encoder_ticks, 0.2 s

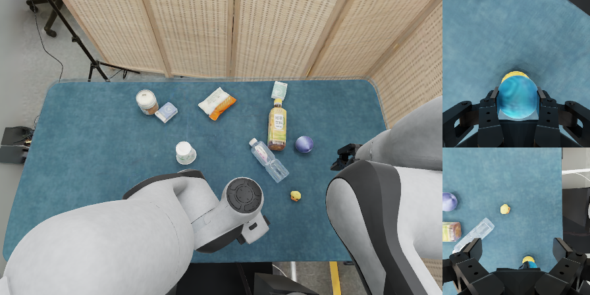R joints 0 -41 0 -154 0 112 45, 325 -251 314, -1 0 -100, -100 0 1, 85. L joints -26 6 -19 -156 6 162 45, 274 -39 64, 0 0 -100, -63 78 0, 39. Camera 188 1 843, 37 3 -93, 10 -100 1
2045,1581,2051,295,2051,3328,2557,85,1755,2119,1829,270,2115,3892,2562,39

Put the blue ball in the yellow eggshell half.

2045,1581,2051,295,2051,3328,2557,85,1749,2140,1842,276,2145,3906,2541,0
